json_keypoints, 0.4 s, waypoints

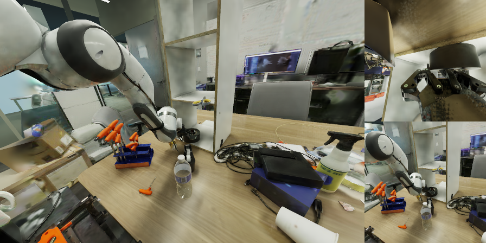R 801 56 61, 69 -46 -56, 55 84 -2, 33. Camera 204 -281 487, 74 54 -41, 56 -83 -8
{"arm": {"points": [718.3, 111.1, 128.1, 786.4, 34.0, 61.0, 815.1, 78.0, 60.0]}}

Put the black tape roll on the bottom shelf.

{"arm": {"points": [730.1, 112.0, 125.1, 806.6, 47.9, 57.8, 817.7, 64.5, 57.5]}}
